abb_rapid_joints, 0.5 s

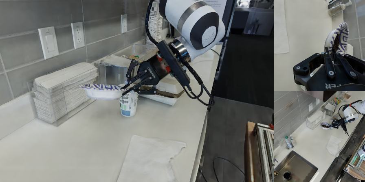R joints 25 1 -39 -151 105 134 -33, 502 8 164, 63 55 -55, 65 2 76, 11. Camera 237 459 435, 39 -80 -46, -89 -45 2
MoveAbsJ [25.5,1.0,-38.8,-151.1,105.2,134.5,-33.3], vmax, fine, tool0;
g_MoveTo 10.8;

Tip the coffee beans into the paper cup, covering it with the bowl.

MoveAbsJ [20.3,-1.0,-43.7,-154.7,107.2,126.7,-17.6], vmax, fine, tool0;
